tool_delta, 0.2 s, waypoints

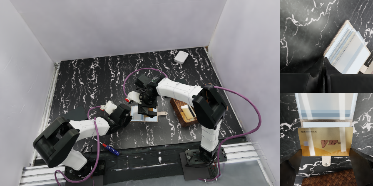R 38 824 417, -26 97 -2, 0 2 100, 85. L -81 873 389, 12 76 64, 61 -57 55, 0. Camera 891, -2 84 54, 100 2 0

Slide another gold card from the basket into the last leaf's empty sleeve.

R502500512501492502497 L499491503504500502500
